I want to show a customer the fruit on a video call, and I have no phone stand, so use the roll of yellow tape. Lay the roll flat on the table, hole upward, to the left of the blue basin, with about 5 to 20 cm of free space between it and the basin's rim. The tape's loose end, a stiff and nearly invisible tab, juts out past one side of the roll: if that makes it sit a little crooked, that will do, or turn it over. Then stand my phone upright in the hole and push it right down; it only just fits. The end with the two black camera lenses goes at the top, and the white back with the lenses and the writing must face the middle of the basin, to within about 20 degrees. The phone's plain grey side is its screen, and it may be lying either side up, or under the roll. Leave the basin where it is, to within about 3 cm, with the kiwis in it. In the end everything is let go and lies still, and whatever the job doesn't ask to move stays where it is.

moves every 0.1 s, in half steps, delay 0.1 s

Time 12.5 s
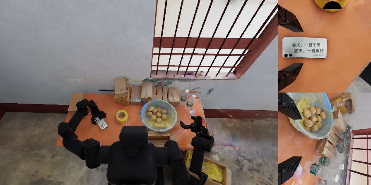C555 R599805392467558575592502539108e583787270 L403844402507599492423500436094e376760338

L497516500
L500510500
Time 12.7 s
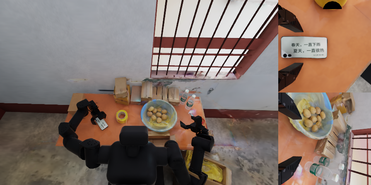C555 R599805392467558575592502539108e583787270 L403846402506599492423500437094e376761339

hold
hold
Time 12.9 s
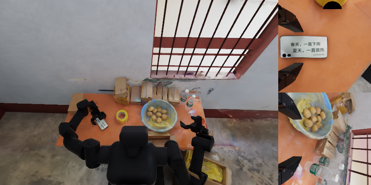C555 R599805392467558575592502539108e583787270 L403847402506599492422500437094e376761339

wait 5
L500508503
L500514503
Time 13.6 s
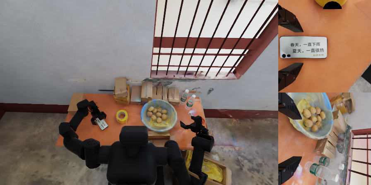C555 R599805392467558575592502539108e583787270 L403847402506599492422500437094e377761339

L500512503500500500492
L499508501500500500492
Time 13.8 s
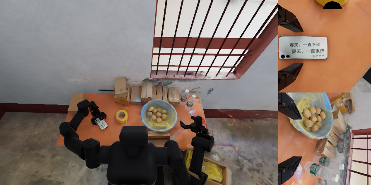C555 R599805392467558575592502539108e583787270 L403849403506599492422500437094e377762339

L500504500500500500460
L500500500500500500460
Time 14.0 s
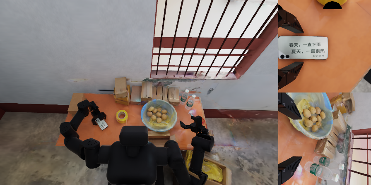C555 R599805392467558575592502539108e583787270 L403849403506599492423500437086e378762340

L500500500500500500460
L500500500500500500460
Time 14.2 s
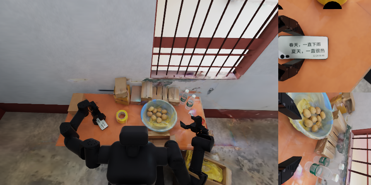C555 R599805392467558575592502539108e583787270 L403849403506599492422500437073e378762340

L500500500500500500460
L500500500500500500460
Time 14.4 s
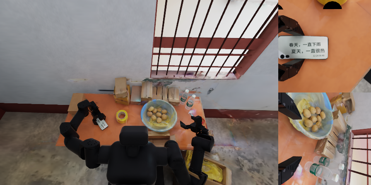C555 R599805392467558575592502539108e583787270 L403849403506599492422500437073e378762340

L503480497500494500490
L504460493500486500490
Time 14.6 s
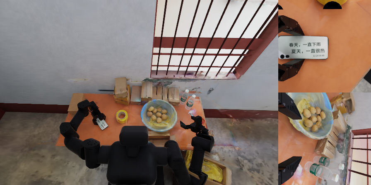C555 R599805392467558575592502539108e583787270 L403849402506599492423500436073e377762339

L506456486501474499490
L509466478501466499490
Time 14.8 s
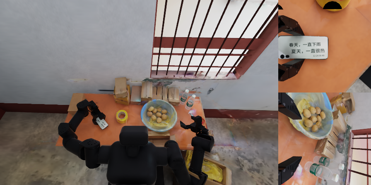C555 R599805392467558575592502539108e583787270 L403845402507599492428500431073e374760336

L511478471500464500490
L515484472500462500490
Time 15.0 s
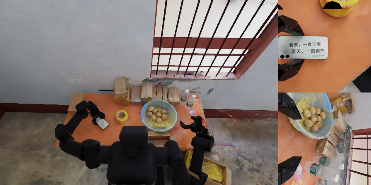C555 R599805392467558575592502539108e583787270 L404842400508599494438500421073e371758332

L513490473500462500490
L512494472500462500490
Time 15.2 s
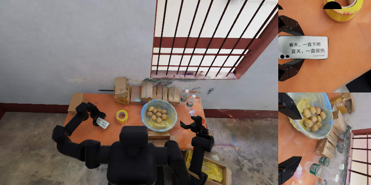C555 R599805392467558575592502539108e583787270 L405840397509599495450500413073e368757328

L512500472500462500490
L513504473500464500490
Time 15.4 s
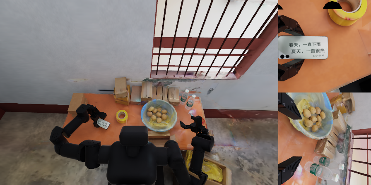C555 R599805392467558575592502539108e583787270 L406840395510599497464500407073e366755324

L513510473500464500490
L512514472499462499490
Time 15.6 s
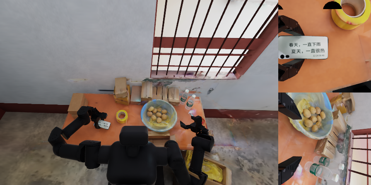C555 R599805392467558575592502539108e583787270 L407841393510599498477501403073e365754322

L510518473497464500490
L508520479499472501490
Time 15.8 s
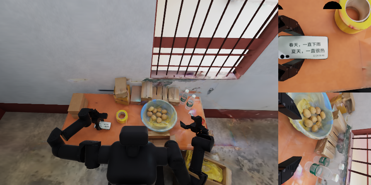C555 R599805392467558575592502539108e583787270 L408843390510599499491500400073e364754320

L509518483500478500490
L506510489500488500490
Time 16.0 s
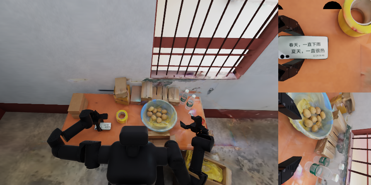C555 R599805392467558575592502539108e583787270 L409845388510600500501500400073e364754319

L504508493500492500490
L503510497500492500490
